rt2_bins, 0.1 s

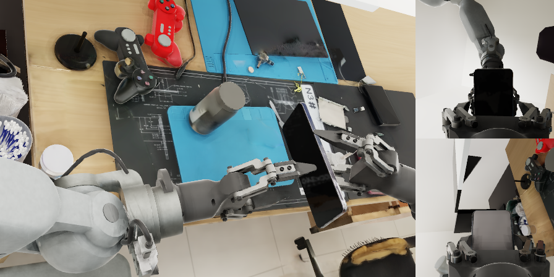R 294 -230 314, 50 81 -31, -13 -29 -95, 77. L 244 -198 312, 3 -96 29, -14 -30 -94, 88. Camera 143 207 716, 32 -53 -78, -19 -85 50

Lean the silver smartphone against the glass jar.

0 128 128 128 128 128 128 155 128 128 128 128 128 128 0
